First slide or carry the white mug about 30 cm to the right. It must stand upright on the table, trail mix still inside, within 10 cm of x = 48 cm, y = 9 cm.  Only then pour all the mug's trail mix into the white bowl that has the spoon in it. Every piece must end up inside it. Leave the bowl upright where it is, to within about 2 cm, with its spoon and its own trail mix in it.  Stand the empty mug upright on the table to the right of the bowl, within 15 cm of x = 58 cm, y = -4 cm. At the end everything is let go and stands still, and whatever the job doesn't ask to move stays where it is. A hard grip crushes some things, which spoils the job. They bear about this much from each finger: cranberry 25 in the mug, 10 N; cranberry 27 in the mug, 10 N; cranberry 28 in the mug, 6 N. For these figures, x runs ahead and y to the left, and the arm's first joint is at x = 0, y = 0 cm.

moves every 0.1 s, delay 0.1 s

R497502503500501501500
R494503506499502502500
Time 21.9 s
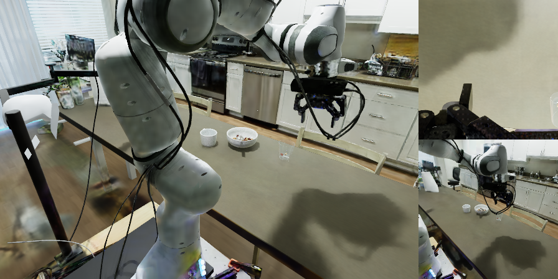C528 R589588426515599505420509559088e481503355

R487507515499504504500
R479510523498507506500
R472514530497509509492
R469515535497510511492
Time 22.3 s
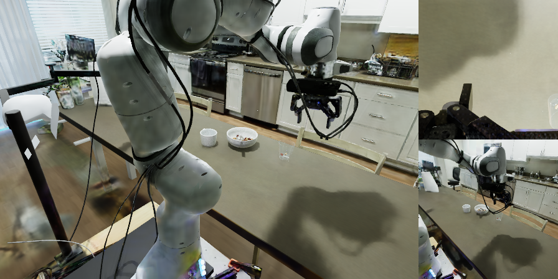C528 R584591430512599502422508562088e482503357

R472513534497510510493
R473512535497510510495
R473512536497511511495
R471512537496512512500
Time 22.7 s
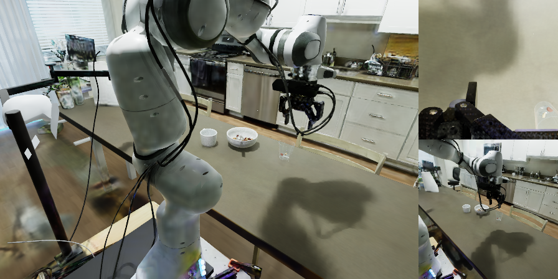C528 R575596440503600499428503569075e485503362

R478509530497509510500
R478509531497509510495
R476510533497510510495
R472511536496511511500
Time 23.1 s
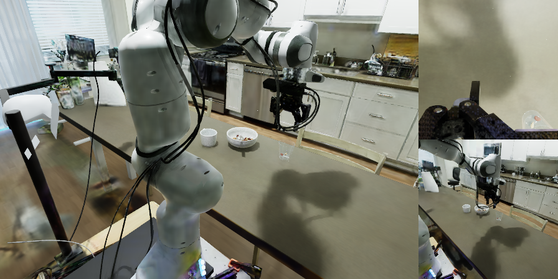C528 R568600448494600496434499575070e488504368

R477509531497509509500
R476509532497509509495
R475510533497510510495
R471511536496512512500
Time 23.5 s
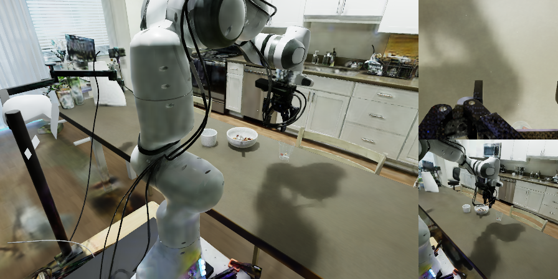C528 R560604456486599494440497580065e492505374

R477508530497509510500
R476509532496509510495
R475510533496510510495
R471511537496511511500
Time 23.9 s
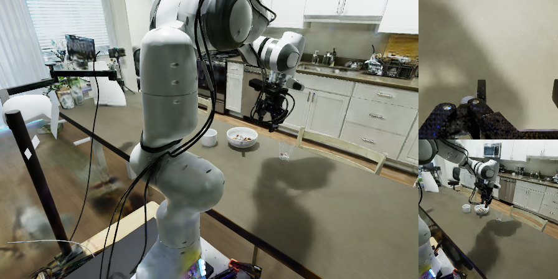C528 R551609466476597492449494586060e496507380

R476509531497509509500
R476509532496509510495
R474510533496510511495
R471510537496511512495
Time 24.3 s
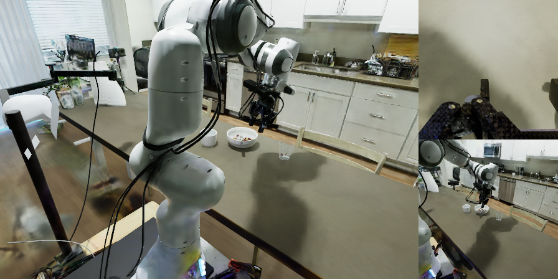C528 R545612473469595492456493590055e498509386

R476508531496509509500
R476509532496509509495
R474510534496510510495
R470511537496511512495
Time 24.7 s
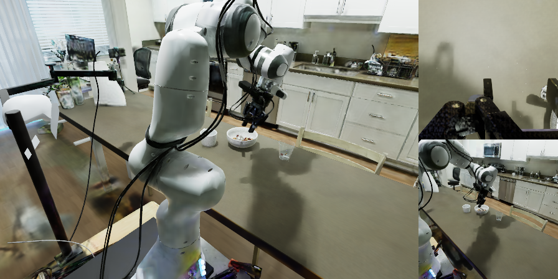C528 R537616482461592492465493593050e501513392

R476508531496509510500
R476510532496509510500
R474510533496510510500
R471511537496511511500
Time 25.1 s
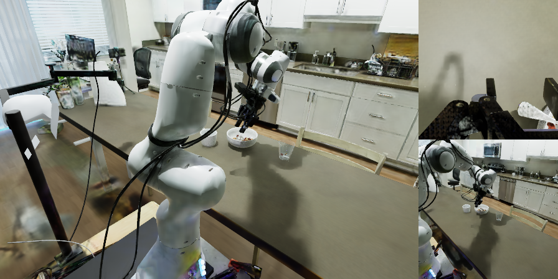C528 R528621491452587494475493597050e504517399

R476508531496509510500
R475510532496509510500
R474510533496509511500
R471512537496510512500
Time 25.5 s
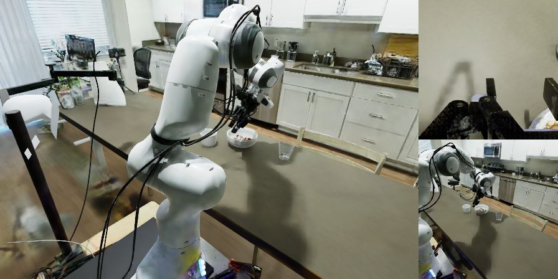C528 R522625498445584496482494598050e506521404

R476509531496508510500
R476510532496509510500
R477509531496509509500
R477508531496509509500
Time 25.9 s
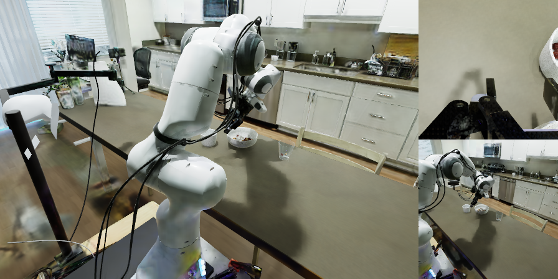C528 R514629506438579498491496599050e508526409

R482506527497507508500
R484505525497507507495
R487504522498506506495
R489503520498506506500
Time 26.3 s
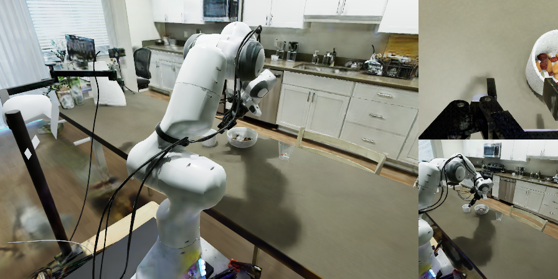C528 R509633512433575499497498600044e509530413

R490502518498505505500
R491501516499504504500
R493500514499504504500
R493499514499504504500
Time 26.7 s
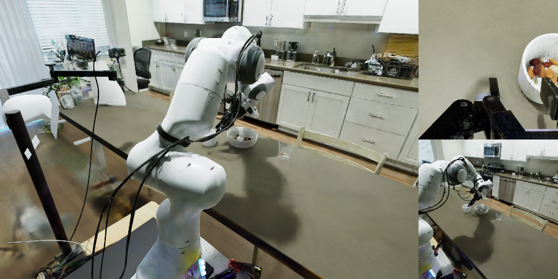C528 R507634515432573500499499600044e509532415

R493500514499504503500
R492500514499504503500
R494500512499503503500
R495499511499503502500
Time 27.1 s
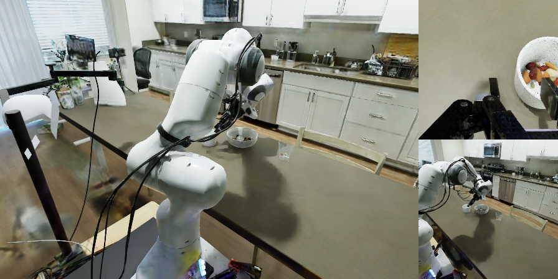C528 R505635516430572501501500600044e510533416

R497498509500503502500
R498497508500503502500
R498497508500503502500
R499497508
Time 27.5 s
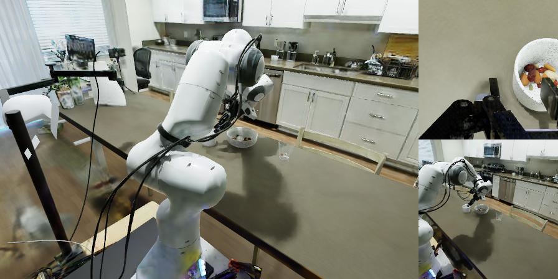C528 R505635517430571501502500600044e510534416

R499498506
R500499504
R499500502
hold
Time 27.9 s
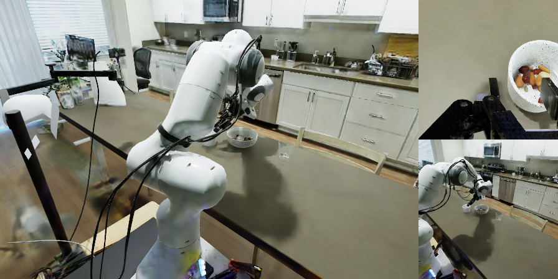C528 R505634519429571503504500600044e510534417

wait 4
R497502500
R494504500
R486510500
R480516500
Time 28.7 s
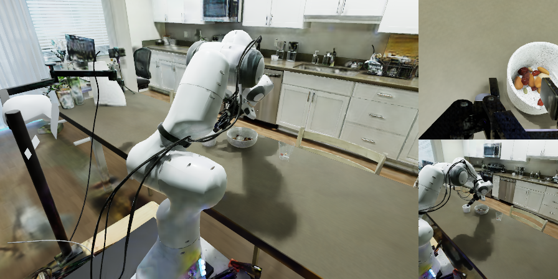C528 R503635519429570502503500600044e509535417

R478521498
R479523496
R484521495
R489516495
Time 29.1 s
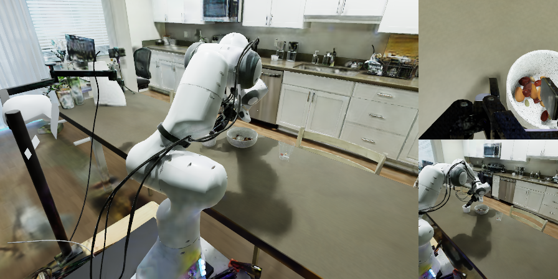C528 R497641520429570502503501600044e508536419

R493514495
R495512495
R496511495
R496511495
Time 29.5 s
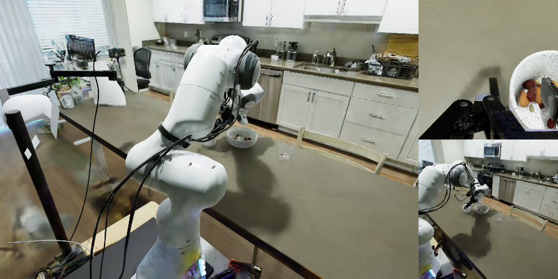C528 R495644520429570502504501600044e508537420

R496510495
R496510495
R497510495
R497507495
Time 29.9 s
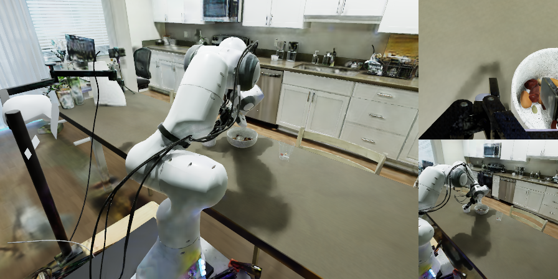C528 R494647520429570502505502600044e508538420

R498505495
R499503495
R499502495
R499502495
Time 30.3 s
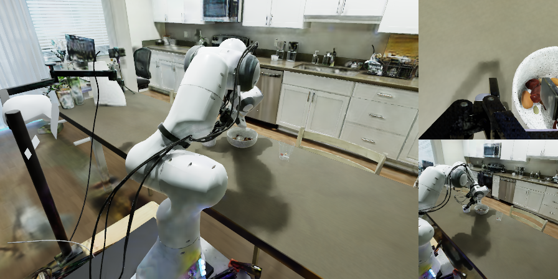C528 R494648520429570502504501600044e508538420

R499501495
R499500496
R500498497
R500496498
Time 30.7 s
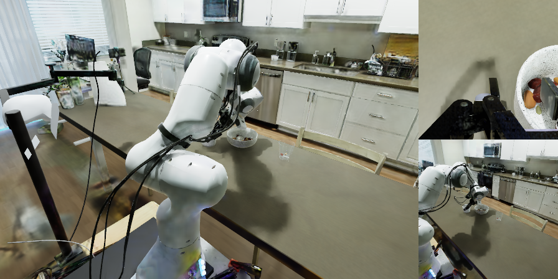C528 R494649519429570502503500600044e508538420

R500496498
R500496498
R500497499
hold
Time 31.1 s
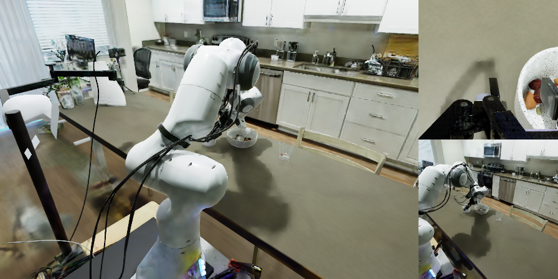C528 R494648519429570502503500600044e508537420

hold
hold
hold
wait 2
R501501501500500500460
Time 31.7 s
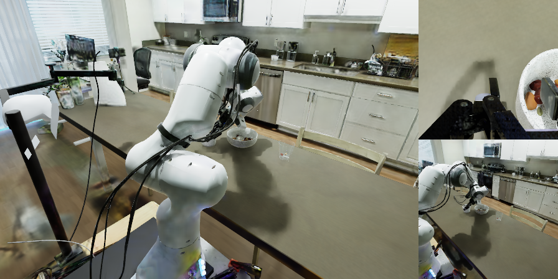C528 R494648519429571502503500600044e507537420

R501501501500500500460
R501501501500500500460
R501501500500500500468
R501501500500500500477
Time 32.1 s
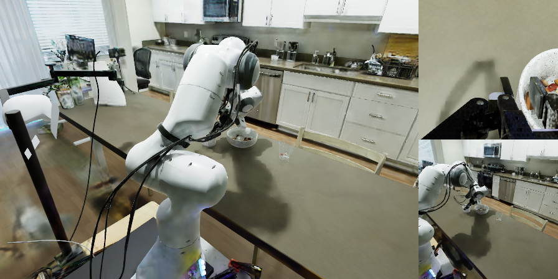C528 R494648519429571503503500600012e507537420

R501501500500500500486
R500501500500500500491
R500501500500500500491
R500501500500500500491
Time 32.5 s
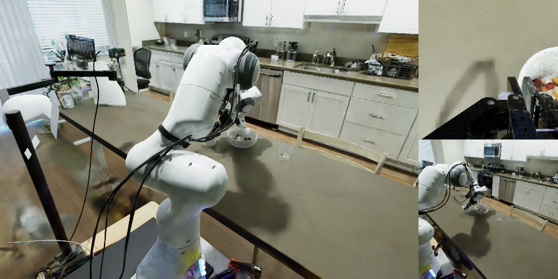C528 R494647519429571503504500600009e507536419

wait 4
R500498500
R500494500
R501486496
R502477493
R503468489
R503461484
R502463481
R501467481
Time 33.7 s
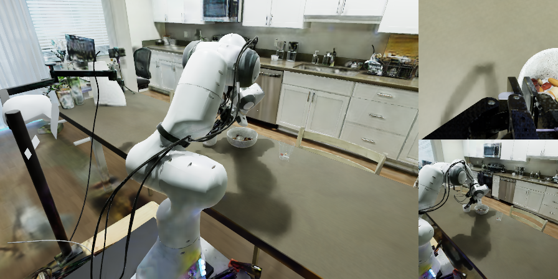C528 R496642517430571504504499600009e507534417

R499475484
R497481488
R496485491
R496487493
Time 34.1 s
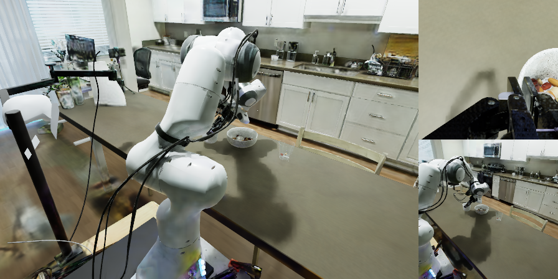C528 R496639515430571504504499600009e506530415

R497487494
R497487495
R498487496
R499490497
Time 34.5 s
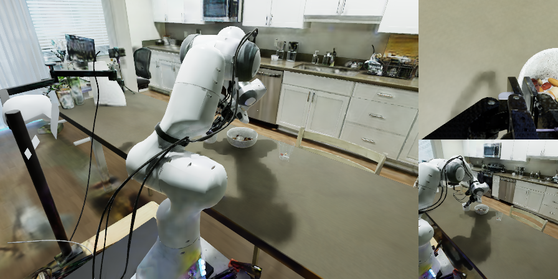C528 R495637514429571503503499600009e506530414

R500495498
hold
R500502499
R500503500
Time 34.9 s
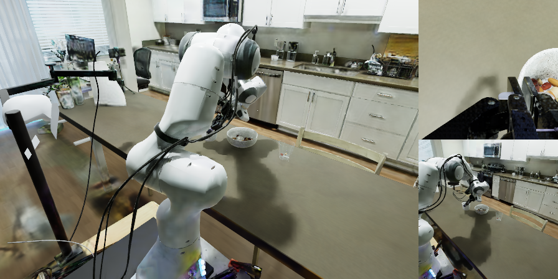C528 R495635513429571503503500600009e506528413

R500502501
R500501502
R500501502
R500501502
R501501498
R502501495
R504501484
R506500474
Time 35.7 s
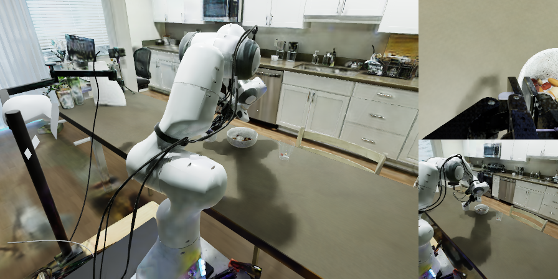C528 R496636512429570502504501600009e506528412

R510498462
R512496454
R510495458
R510495456
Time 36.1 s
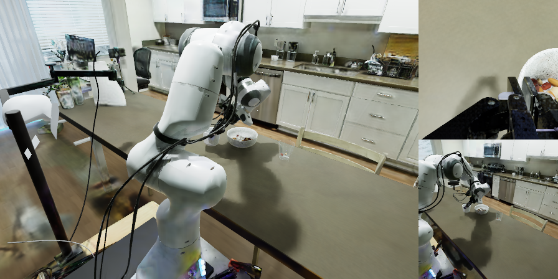C528 R500637501429570502504502600009e506524407

R511495455
R512495452
R509495463
R512495463
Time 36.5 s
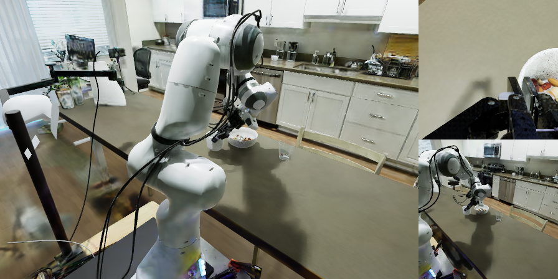C528 R504636490429570502505502600009e505519402

R514495462
R518496457
R515496465
R519496464
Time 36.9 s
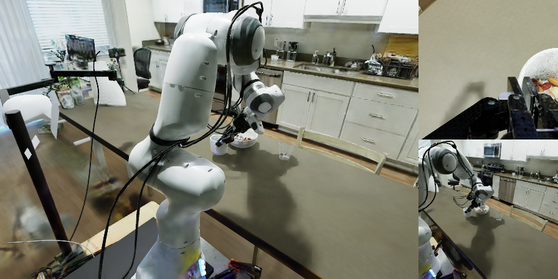C528 R509636479428570504506501600009e505516397

R523496464501497499492
R528497461501496498492
R522498469500496498492
R525499469501496498492
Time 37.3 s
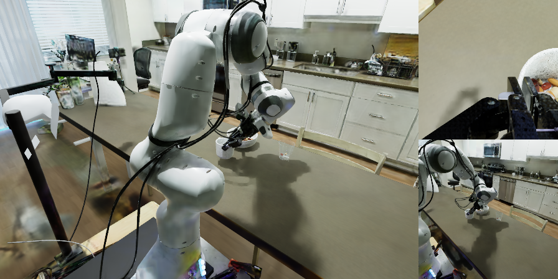C528 R516636472428570505507501600009e506515394

R528499469500496499492
R530500468500496499492
R535504468500496499492
R536507470501496498492
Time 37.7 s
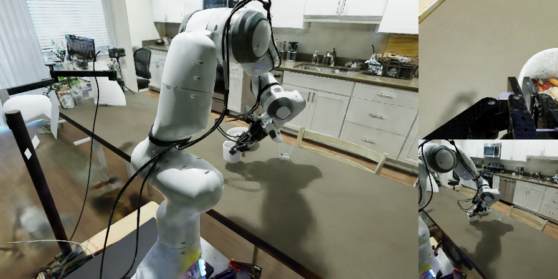C528 R526636463429570505507501600009e508515391

R528507478501496498492
R524511483500496499492
R520514486500495500492
R517515489499495500492
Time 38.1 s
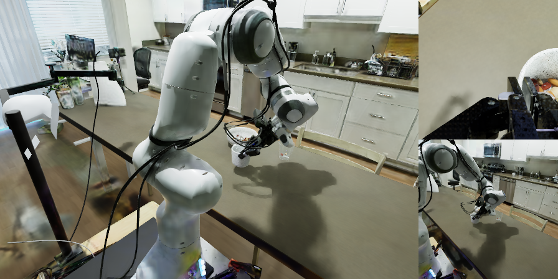C528 R531638458429570506508500600009e510515390

R515517492499495500492
R513517495500495499492
R511517497500495499492
R510514499500495499492
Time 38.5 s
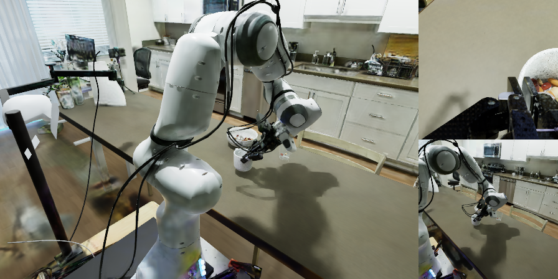C528 R533641456428569505507500600009e512517392

R510514500500495498492
R510514500500495498492
R510515500500496498492
R510515500500496498492
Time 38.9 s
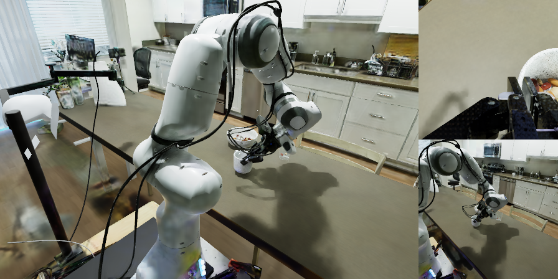C528 R533643456428569505507500600009e513517392

R510515501500496498492
R510513501500496497492
R510511501501496497492
R509509501501496497492
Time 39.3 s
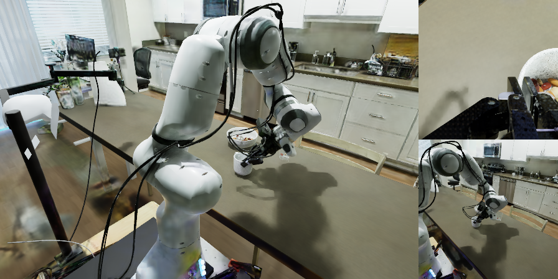C528 R533645456428569505507501600009e514518393

R509507501501496498492
R508507501500496498536
R508507501500496498536
R507507501500496498536
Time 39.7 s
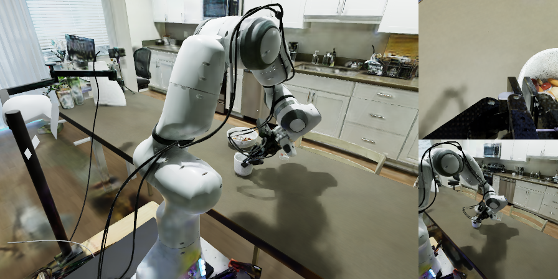C528 R534646456428570504506500600018e514519394

R505506501500497499526
R502506500500498499517
R500505499499499500508
R499503499
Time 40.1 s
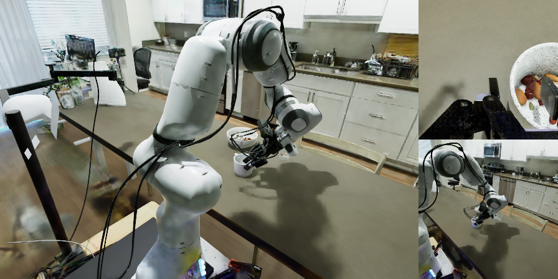C528 R536647456429570502503500600044e515520395

hold
hold
hold
hold
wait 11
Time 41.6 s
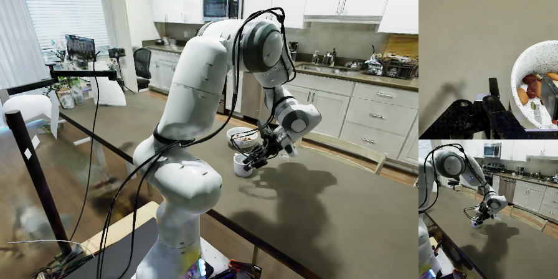C528 R536647456429571502503500600044e515520395

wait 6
R495501496500500500493
R492502493500500500493
R493502494500500500495
R495501496
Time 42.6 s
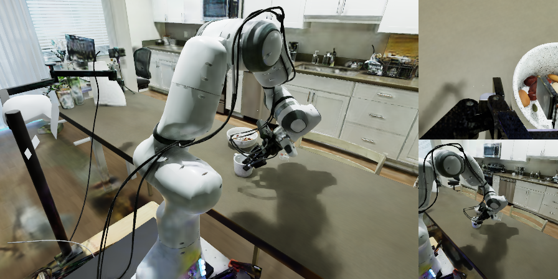C528 R534648455429570502503501600037e515519394

R497500498501500500463
R499500499501500500463
R499500500501500500463
R499500500501500500471
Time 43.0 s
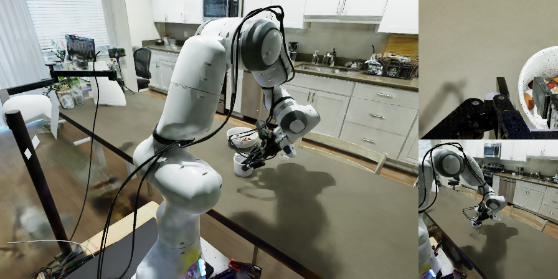C528 R534648455429570502503501600020e514519394

R500500500501500500480
R500500500501500500489
R500500500501500500491
R500500501501500500491
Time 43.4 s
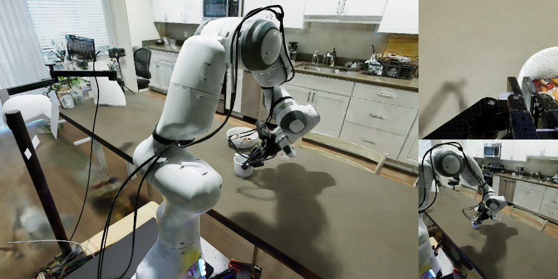C528 R534648454429571502504501600009e514519394

R500500501501500500491
hold
hold
hold
hold
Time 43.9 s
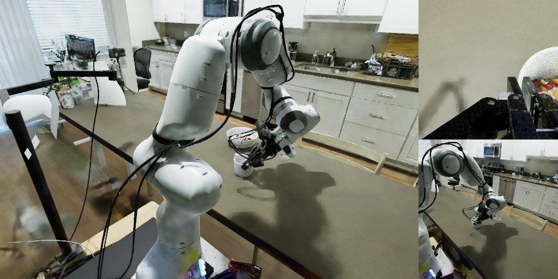C528 R534647454429571502503500600009e514518393

R500496501
R500493501
R503482503
R506470505500500499491
R513453509500500498491
R518438512499500497491
R526431518498500494491
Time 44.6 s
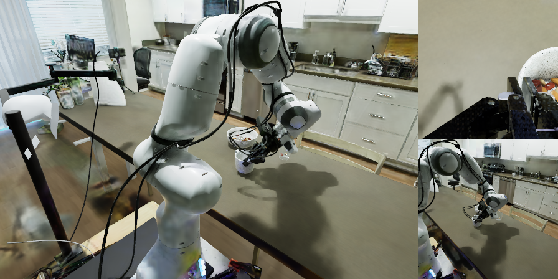C528 R537638458432573504503498600009e511516391

R532430523497500492491
R532443529496500491491
R529457533496500491492
R525471534495499492492
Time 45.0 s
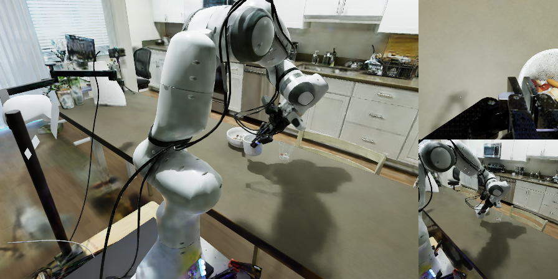C528 R545622465439579506504496600008e508514388

R523482537495499492492
R524489541494499491492
R526494545494499491492
R522498538495499493492
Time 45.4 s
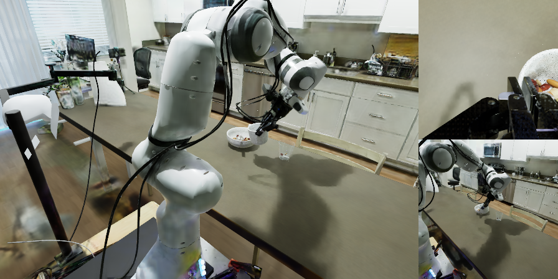C528 R550616475446584505504496600008e508515391

R524500541495500492492
R526500543495500491492
R528500544496501490492
R524500540496500491492
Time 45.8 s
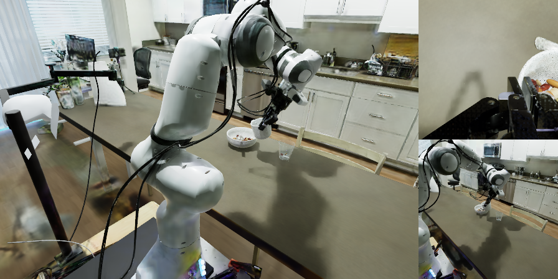C528 R556615485453588504503497600008e510518396

R521500536496500492492
R519501531496500493492
R518501528496501494492
R516502525497501495492
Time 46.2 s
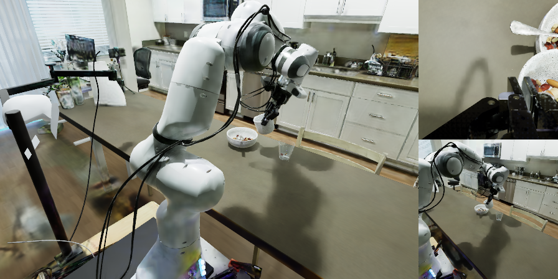C528 R560614494460591504503497600008e512522401

R514502522497501495492
R513502518497501496492
R511502517496501496492
R511502516496500496492
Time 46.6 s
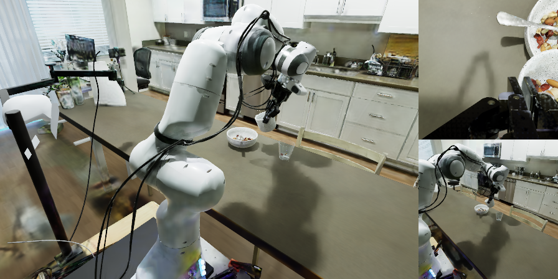C528 R562614497462592504503497600008e513524403

R510503516496500496492
R509503515496500497492
R507503511496501497492
R506503508496501498492
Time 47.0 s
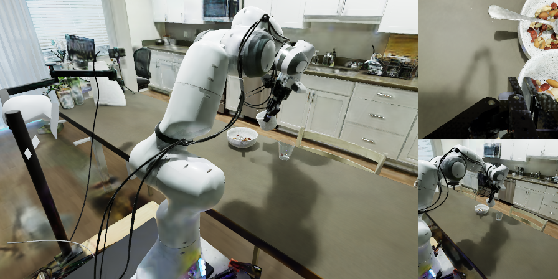C528 R563614500464593504503497600008e514526405

R505503505496501499492
R505502505497500499492
R504502504497500499492
R504502504497500499492
